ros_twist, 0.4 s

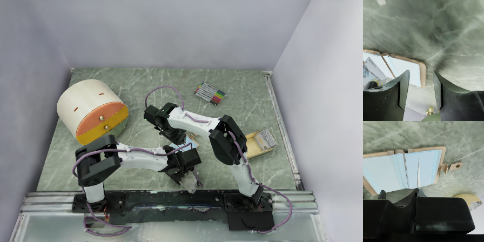R 254 -34 58, 20 -21 -96, 73 -62 29, 1. L 158 -2 19, 22 -19 -96, -69 66 -29, 42. Camera -180 10 948, 52 -4 -85, -1 -100 4

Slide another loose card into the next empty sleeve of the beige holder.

right_twist: {linear: {x: -0.015, y: 0.018, z: 0.002}, angular: {x: 0.01, y: -0.02, z: -0.02}}
right_gripper: {position: 0.000}
left_twist: {linear: {x: -0.008, y: 0.003, z: 0.006}, angular: {x: -0.20, y: -0.22, z: -0.02}}
left_gripper: {position: 0.044}
